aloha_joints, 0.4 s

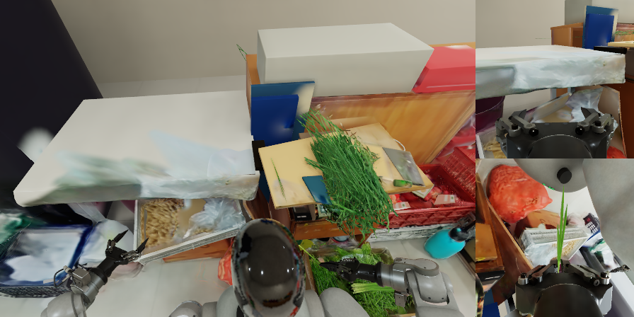R joints 16 -64 -40 136 -94 34 76, 159 -245 660, 40 75 -53, -65 64 42, 6. L joints 125 -54 -122 -120 -67 33 56, 307 446 695, 88 -40 -25, -41 -91 1, 97. Camera -117 50 1527, 69 -2 -72, -6 -100 -3
[2.175, -0.939, -2.132, -2.099, -1.161, 0.581, 0.980, 1.00, 0.288, -1.126, -0.701, 2.374, -1.649, 0.586, 1.320, 0.06]

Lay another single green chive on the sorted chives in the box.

[2.175, -0.939, -2.132, -2.099, -1.161, 0.581, 0.980, 1.00, 0.161, -1.108, -1.021, 2.351, -1.796, 0.379, 1.086, 0.04]
